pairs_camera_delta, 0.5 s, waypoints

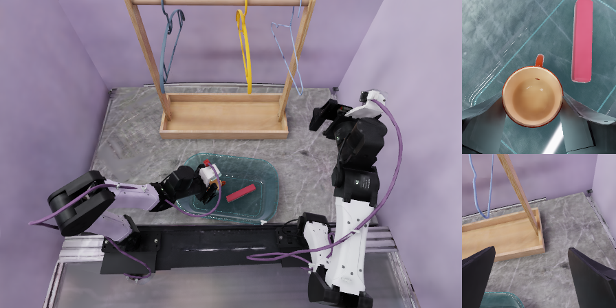R 283 -112 704, 8 -80 60, 97 20 15, 87. L -68 124 965, 73 -12 67, 52 74 -43, 58. Camera 940, 1 -51 -86

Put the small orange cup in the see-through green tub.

R: position x=+0 y=+0 z=+0 | L: position x=+0 y=-1 z=-1 rotation rx=+0.1 ry=+0.1 rz=-0.1 grip=+20
